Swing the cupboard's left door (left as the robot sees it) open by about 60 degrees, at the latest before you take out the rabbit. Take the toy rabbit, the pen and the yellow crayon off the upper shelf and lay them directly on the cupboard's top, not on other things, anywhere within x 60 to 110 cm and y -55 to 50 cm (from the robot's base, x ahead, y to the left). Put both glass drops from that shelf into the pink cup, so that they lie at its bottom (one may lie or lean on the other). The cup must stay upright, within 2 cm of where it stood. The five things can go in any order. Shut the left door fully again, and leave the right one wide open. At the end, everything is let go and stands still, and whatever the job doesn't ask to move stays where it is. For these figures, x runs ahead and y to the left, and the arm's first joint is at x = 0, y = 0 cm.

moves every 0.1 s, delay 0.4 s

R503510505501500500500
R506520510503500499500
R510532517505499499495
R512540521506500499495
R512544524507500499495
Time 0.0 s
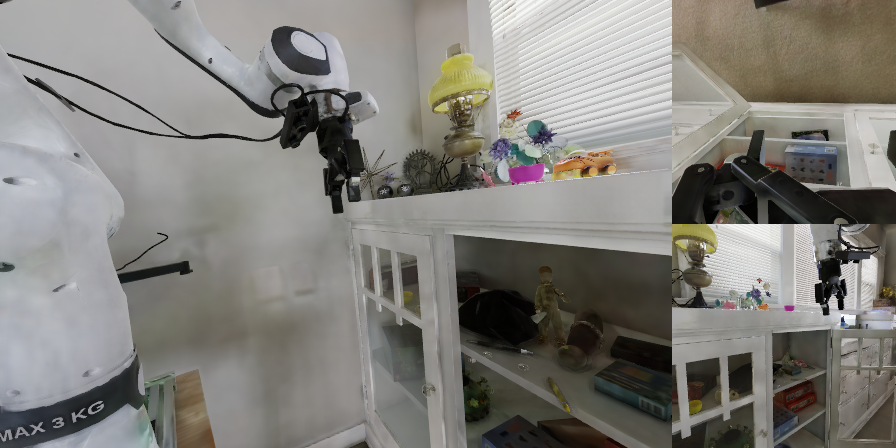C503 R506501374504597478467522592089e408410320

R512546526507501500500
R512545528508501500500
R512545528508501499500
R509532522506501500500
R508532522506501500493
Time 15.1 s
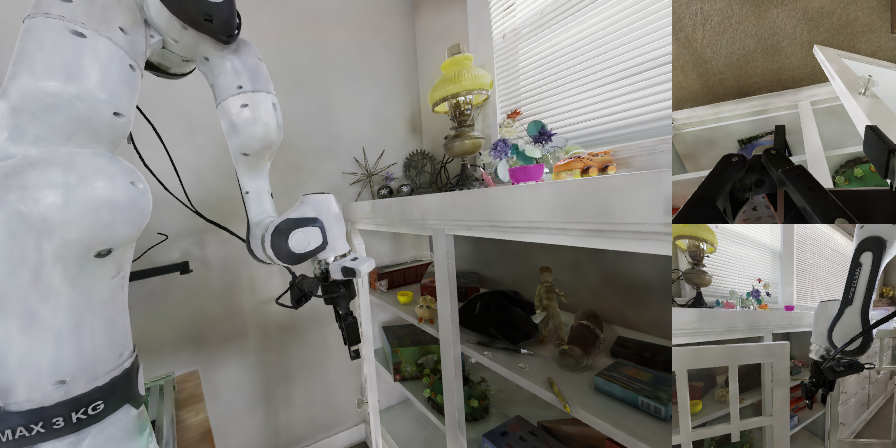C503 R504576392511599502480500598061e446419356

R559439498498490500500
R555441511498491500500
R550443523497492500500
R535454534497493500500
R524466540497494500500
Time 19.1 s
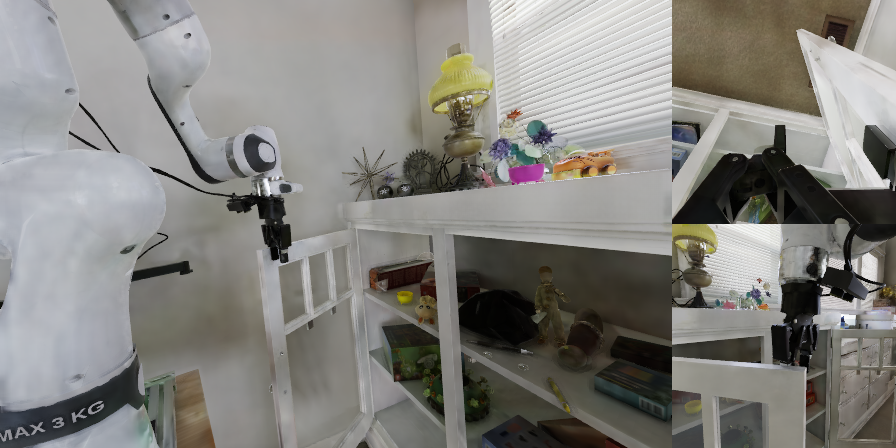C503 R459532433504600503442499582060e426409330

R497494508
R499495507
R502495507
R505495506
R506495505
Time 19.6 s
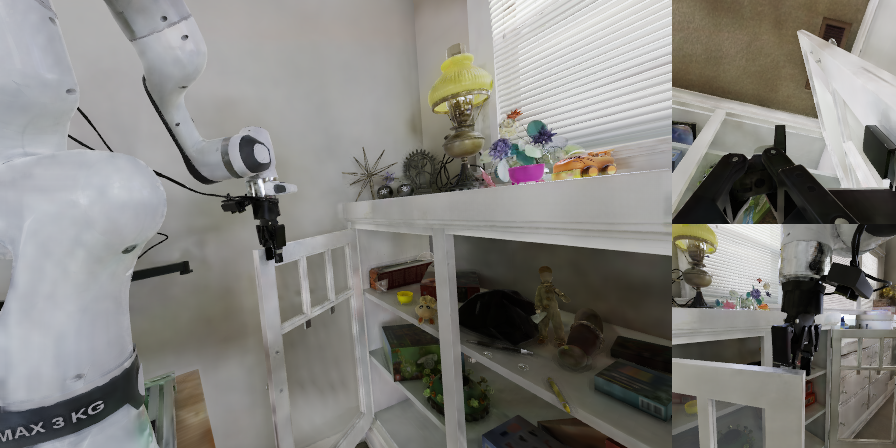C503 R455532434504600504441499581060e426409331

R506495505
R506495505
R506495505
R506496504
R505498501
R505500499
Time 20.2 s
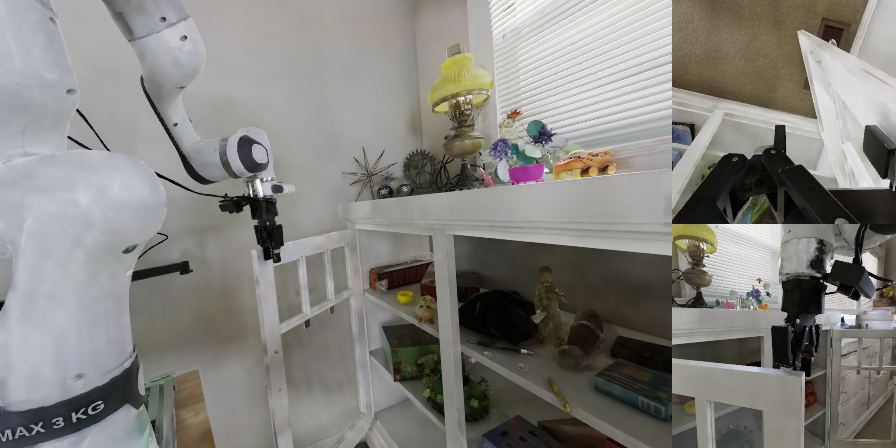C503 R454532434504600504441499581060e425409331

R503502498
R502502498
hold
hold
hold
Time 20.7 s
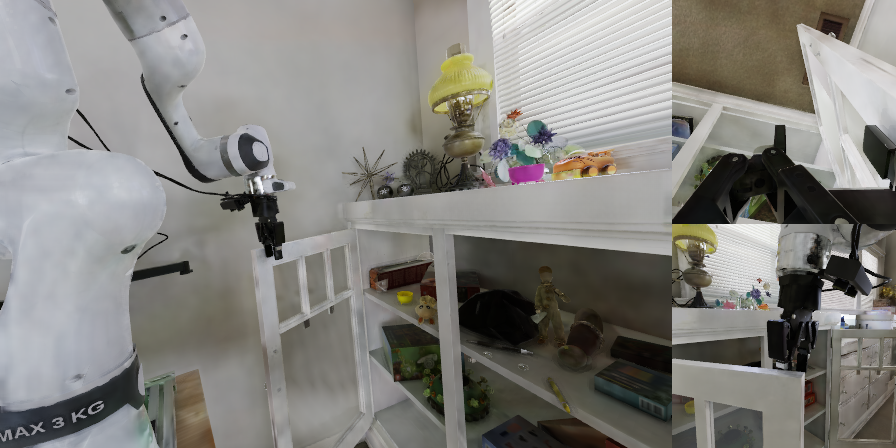C503 R455530436505600505441499580060e425409331

hold
hold
R508502493
R517504486
R530508482502498499500
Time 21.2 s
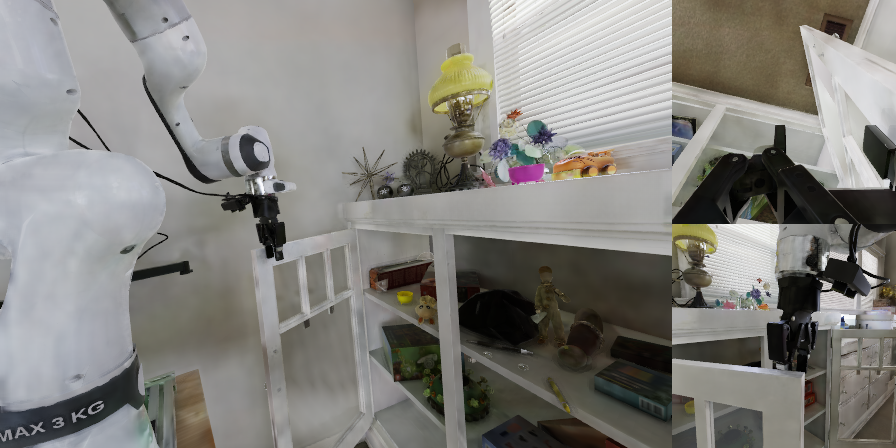C503 R455531436505600504441500580060e426409331

R538513480503497498500
R542515481504495498500
R543519490506494496505
R543522500507492495505
R542525507508491494500
R529521507506493495500
R529521510507492495505
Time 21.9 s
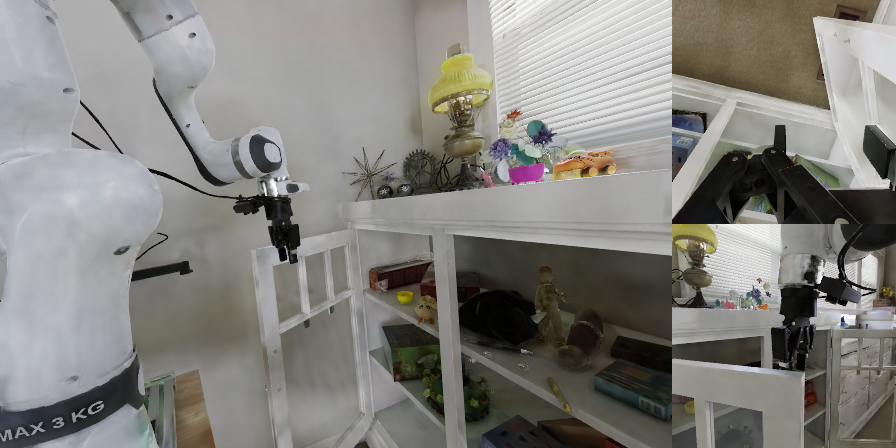C503 R467533431507600504441501581061e427409332

R532521514507492494505
R538522517508491493500
R531518513506493494500
R534519515507492494500
R536519518507492493500
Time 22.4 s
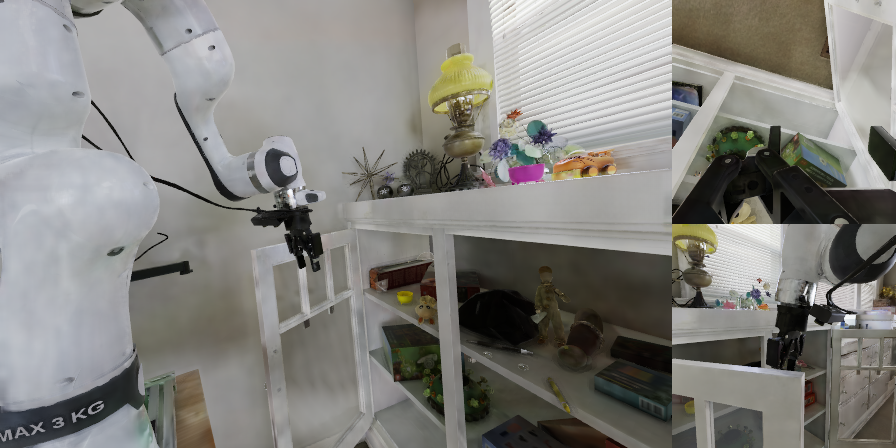C503 R480540432513599511436500577069e431410338

R542520520508491492500
R534516515506493493500
R536518515506493493508
R538518517507492492508
R543519520508491491505
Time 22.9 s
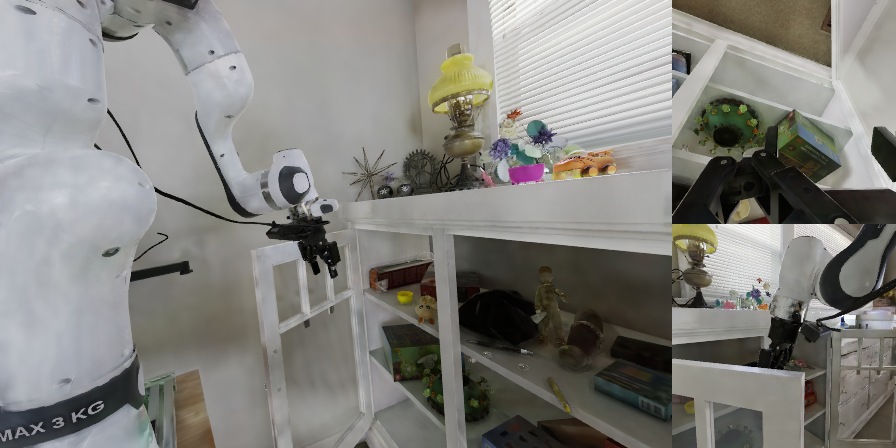C503 R491547437518596519431499572071e436413347

R534515515506493493500
R535517516506494493500
R537516519507494492500
R541517521508494491500
R533514516506495492500
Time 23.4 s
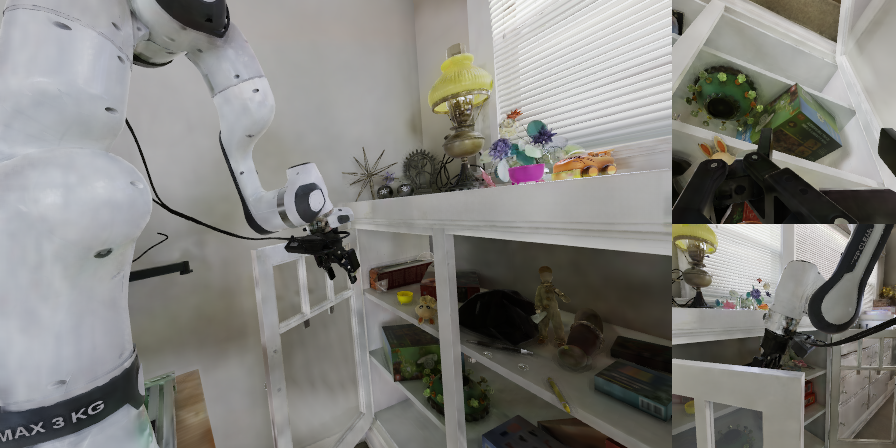C503 R503554442524593527426500567078e443418357

R535515516505496492506
R538514517505496491506
R545514519506496489500
R538510514505496490500
R541512513504497490500
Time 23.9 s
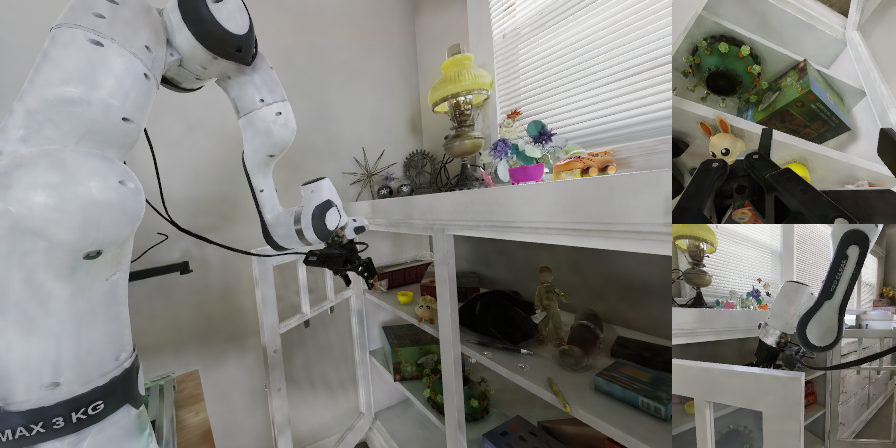C503 R514560447528590532424501564078e450425364

R543512514504498489500
R549512516504498488500
R539508513503498489500
R540509514503499489500
R542509516503500488500
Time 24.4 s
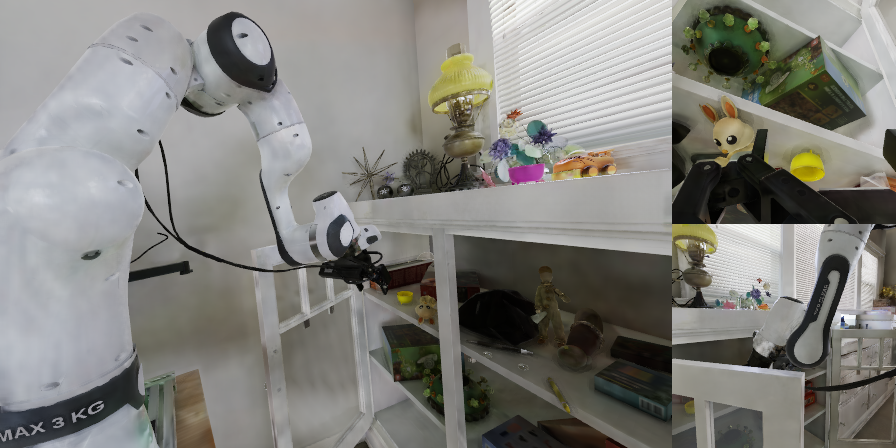C503 R526567452535586537423503564084e456434373

R547509518504501487500
R538505515503501489500
R538506516503501488500
R538504515503502488500
R538502515504502488500
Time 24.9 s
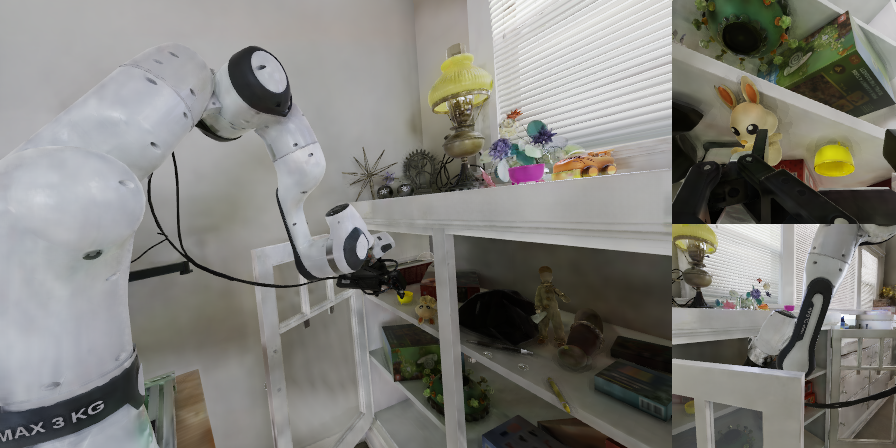C503 R539573456542582539424508565084e460445379

R535501514503502489500
R529499512503501490500
R526496510503501491500
R522494510503501492500
R520492508503501492500
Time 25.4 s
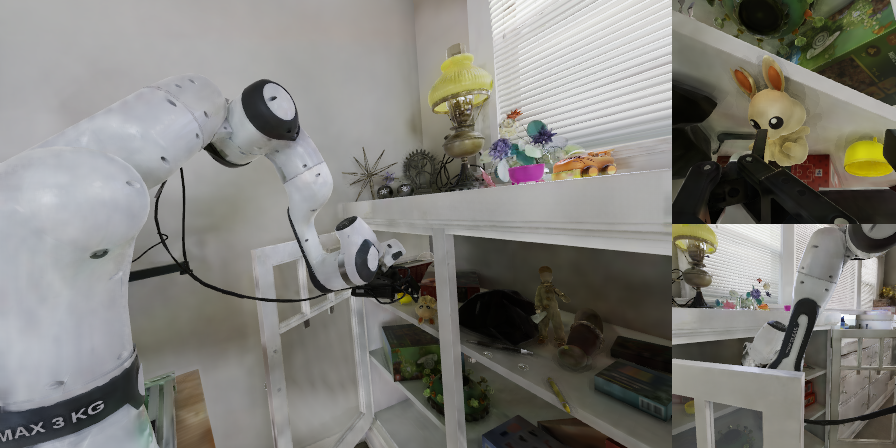C503 R551578460549578538427513567084e462455386

R519491508503501492500
R517491507503501492500
R516491507503501493500
R516491507503500493500
R514490506503500493500
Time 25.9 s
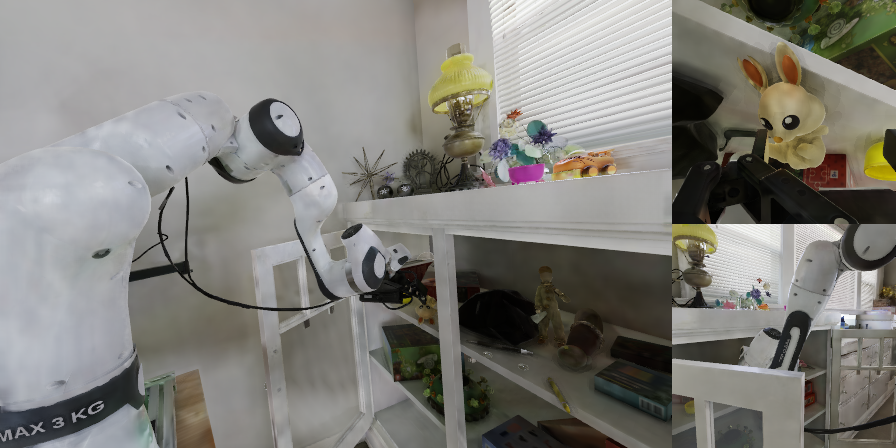C503 R557581462553576538429515569084e463463389

R512489504502500494500
R510488503502500494500
R508487503502500495500
R507487502502501495500
R507487502502501495500
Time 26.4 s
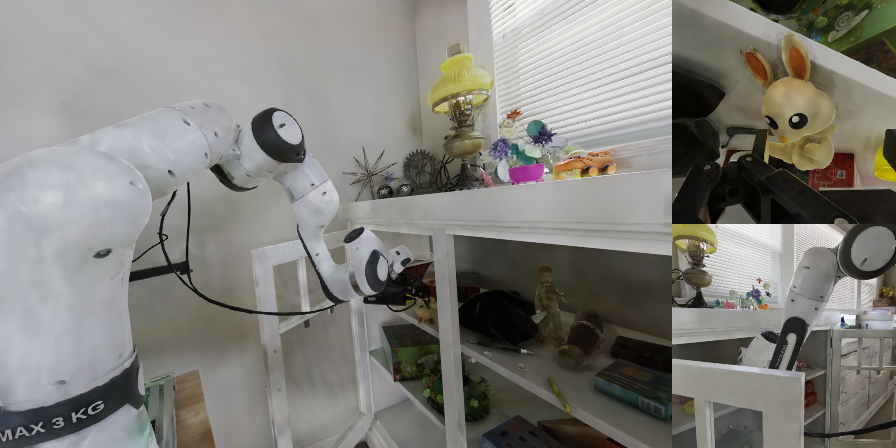C503 R560583464555574538430517569084e463466390

R505489502502500495500
R502493501501499497500
R501498500
R501500498
R501500497
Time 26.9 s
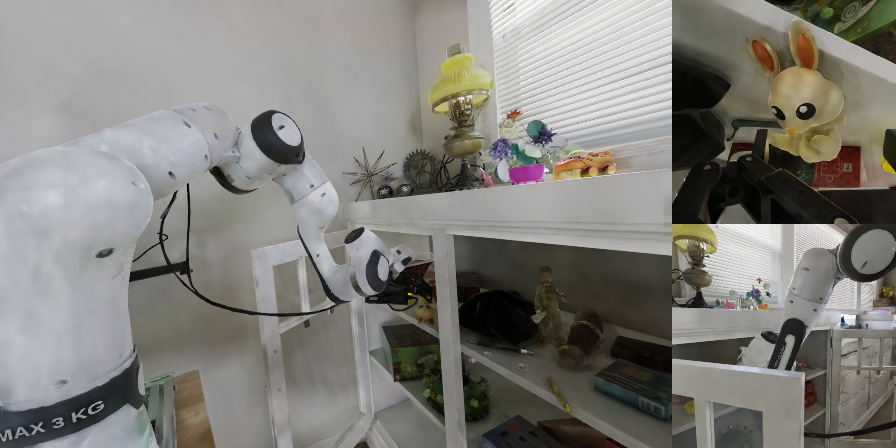C503 R562581464558572539431518570084e462467391

hold
hold
hold
hold
R504503501
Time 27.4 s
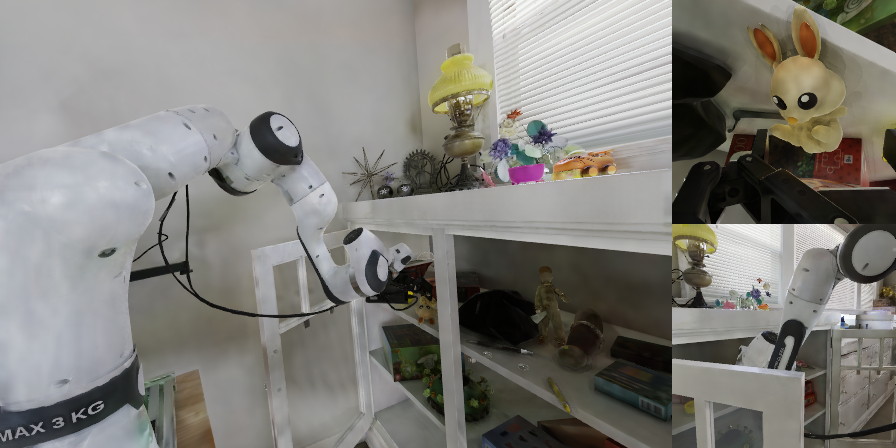C503 R563580465559570540431518570084e462468391

R509507503
R515511506
R520515510
R521519514
R521522516
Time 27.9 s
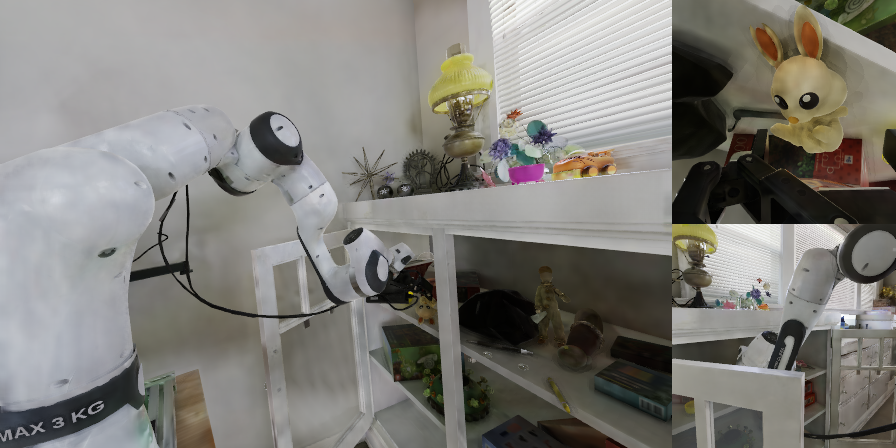C503 R563580464559570539431519570084e462468391

R517520516
R515518515
R511514513
R509511511
R507508509
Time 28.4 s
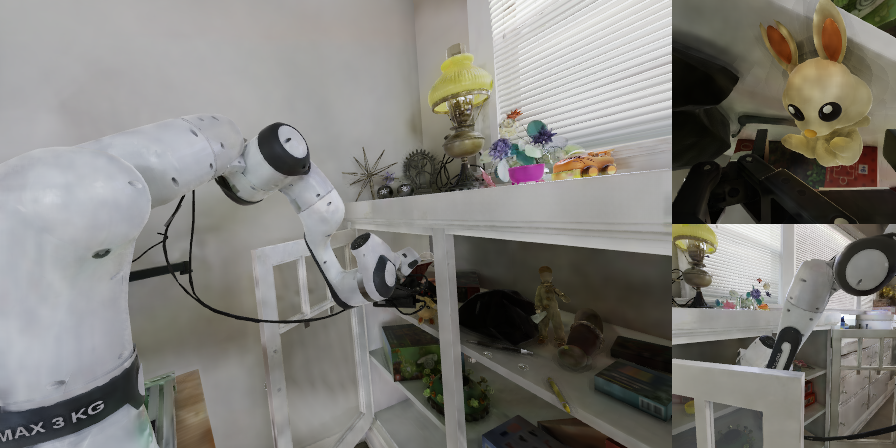C503 R569584466560570539431519570084e465474391

R505506508
R504504507499500502460
R503504506499500502460
R502503505499500502460
R502504504499500502460
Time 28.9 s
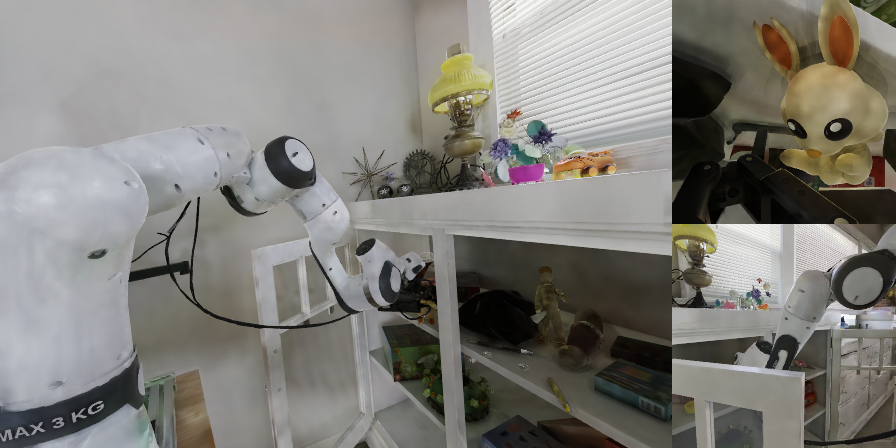C503 R572588468560569540431519570084e467480391

R501504503499500502460
R501503503500500501460
R500503502499500501460
R499503501
R499503500
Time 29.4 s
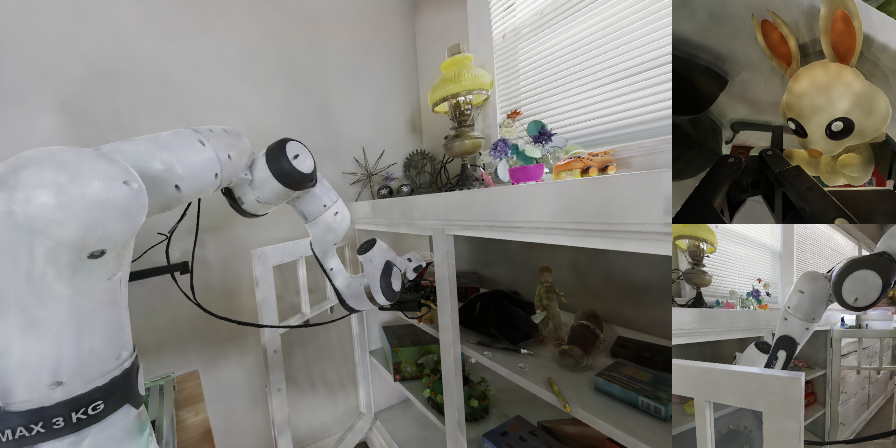C503 R572588469560570540431519570064e468481391

R498503500
R498503499
R494498497
R490492494
R484484491
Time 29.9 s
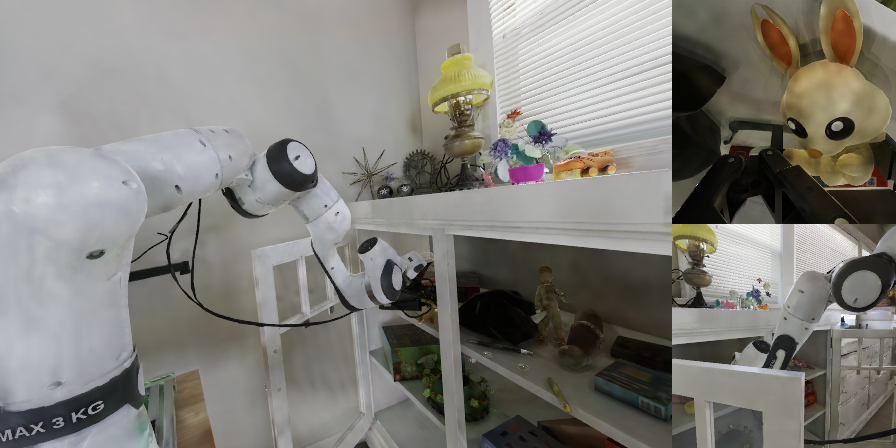C503 R573588470559570539431519570064e468481390

R478475487
R479475487
R482476489
R488478490
R492481491
R494483492
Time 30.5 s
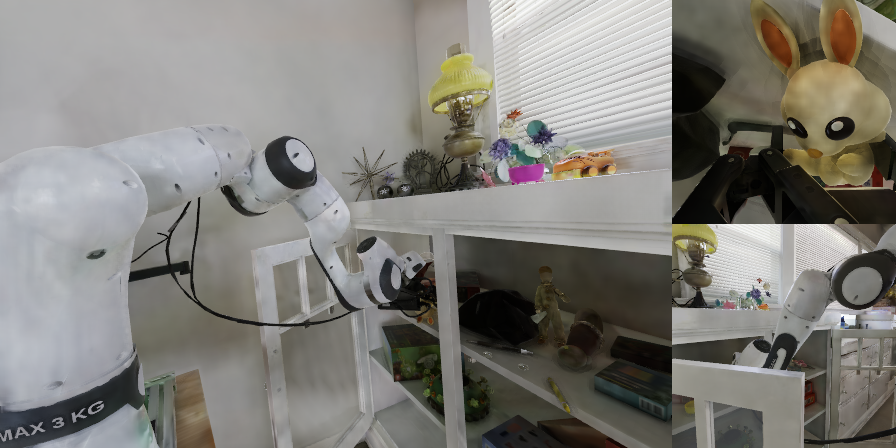C503 R571587469559571539431519570064e468480390

R495483493
R495487492
R495494490
R496501490
R497505492
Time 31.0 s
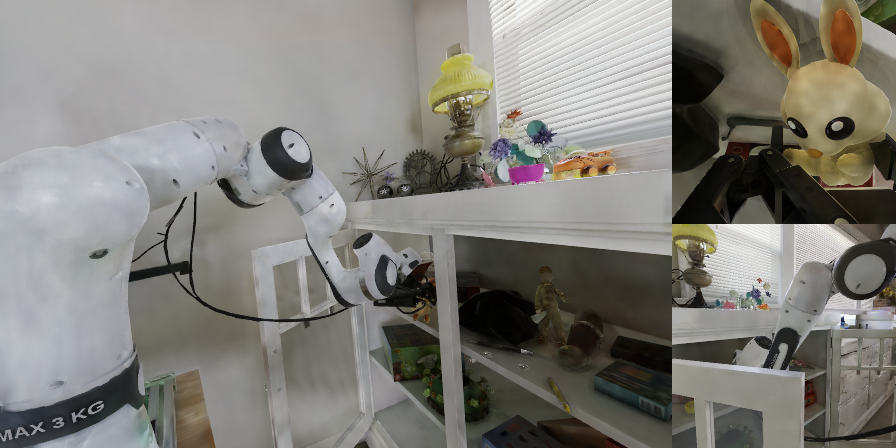C503 R568584469559571540431519570064e466475391

R499506495
R501505499
R502502502
R503501503
R503501503
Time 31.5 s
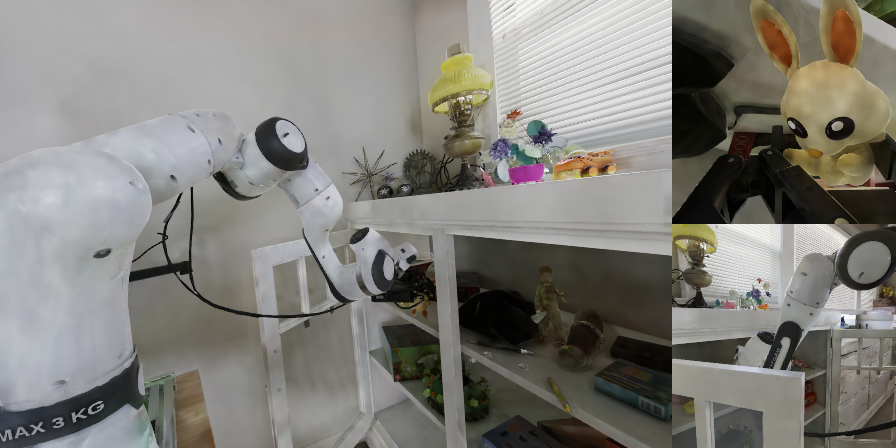C503 R567581467559571539431519570064e464471391

R503501503
R503501503
R503501503
R502501503
R502502502
R502502501
R502503501
R502502500
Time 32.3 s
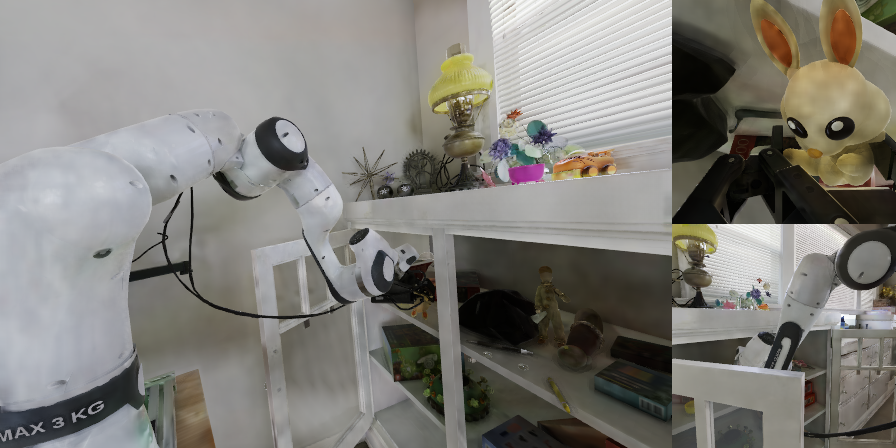C503 R567581466559571539431519570064e464471391

hold
hold
hold
hold
hold
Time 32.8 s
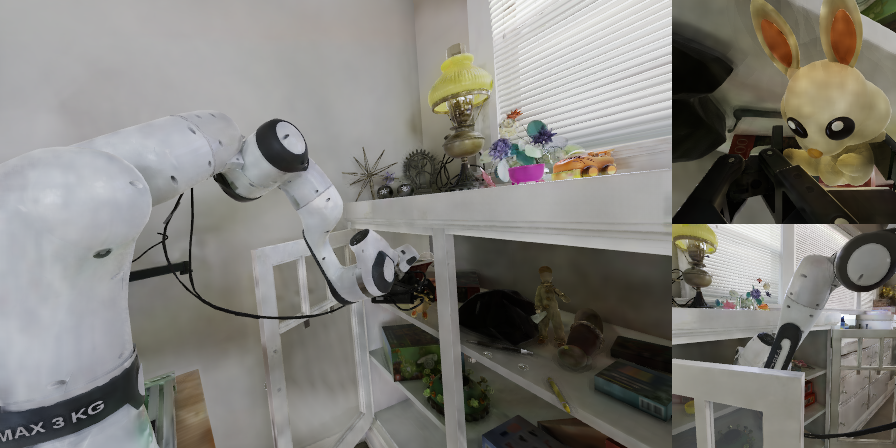C503 R567582467559570539431519570064e464472391

R489497495501499502490
R479494490501499503490
R465490485502498505490
R453486480502497506490
R444481477502497508490
R452482480501497507490
R450480479500496507490
R448478478500496507490
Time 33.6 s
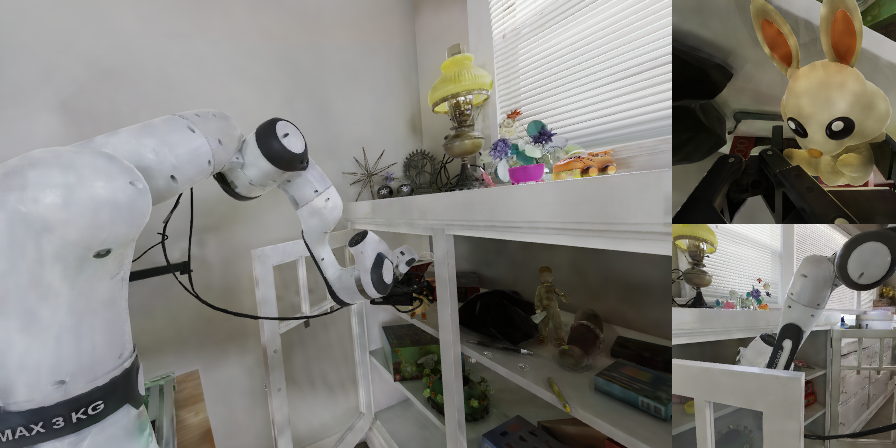C503 R565582465559570540431518570064e464470391

R443477475501495507490
R451480479501496506490
R445471475500495507490
R440460473500494508490
R440443472499493508490
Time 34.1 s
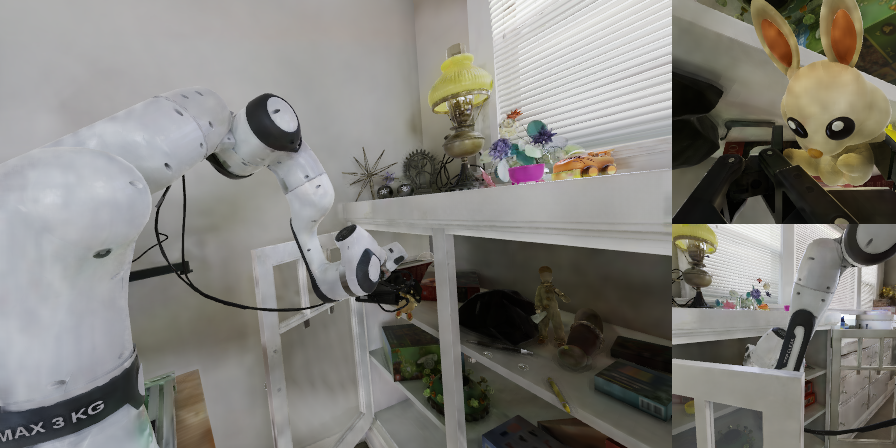C503 R553578460554572543429512569064e462459388

R451450476499494507490
R455442475498494506490
R462437476495494505490
R467428478493493504490
R473420480492492503490
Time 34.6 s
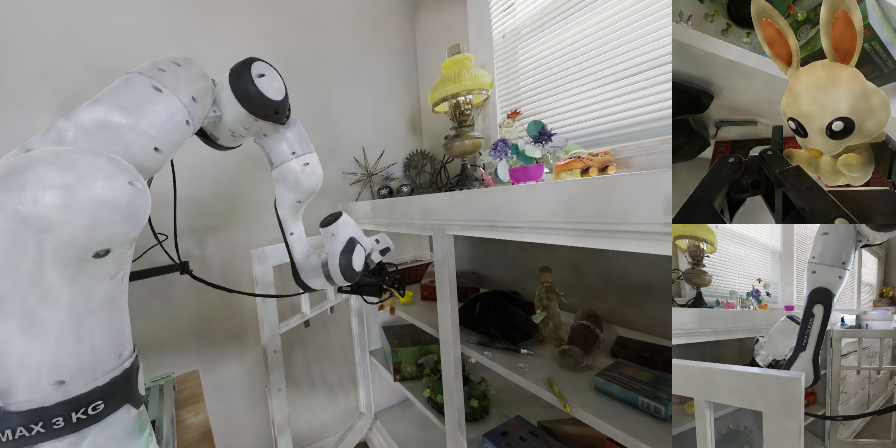C503 R539568454548574546426507567064e458445381

R477415480492492502490
R479415479492492501490
R481416478491492501490
R481419479491491500490
R482421480491491500490
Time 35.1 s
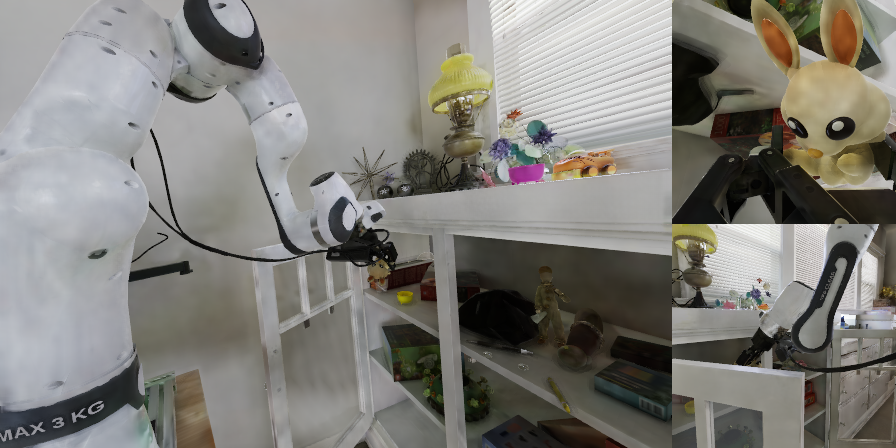C503 R533545451544577546423506564064e451426365

R483423482491491499490
R486424485492492499490
R498426491494493498490
R510430496495493497490
R522447502498494497490
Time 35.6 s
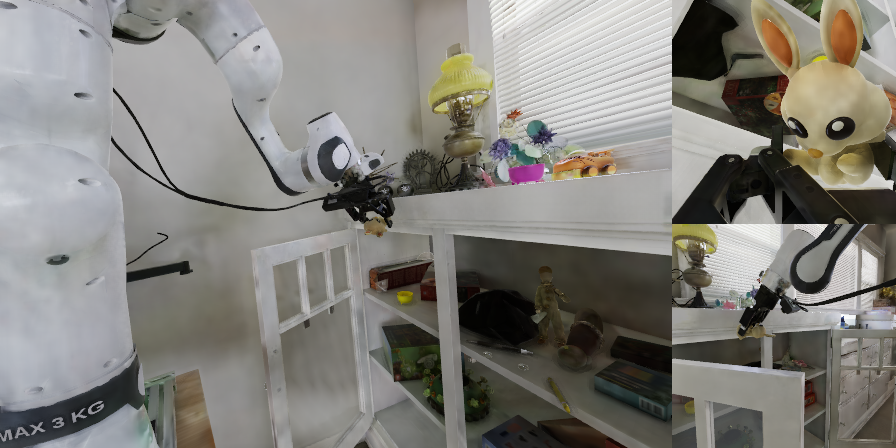C503 R533514447541581543420509559064e441413344

R530464507499494496490
R535478511501495496490
R527491510500496497490
R530497514501496497490
R535499517502496496490
